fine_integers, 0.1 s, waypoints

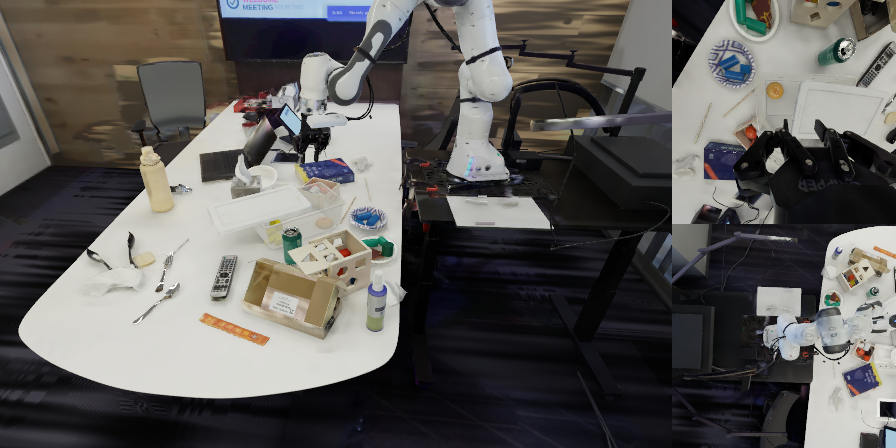R 578 116 272, 8 7 -99, 80 59 10, 50. Camera 416 1377 838, 5 -83 -55, -100 -5 0
57796,11644,27161,13967,27692,1513,5047

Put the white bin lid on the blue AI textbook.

61612,11451,20961,15791,26777,956,4960
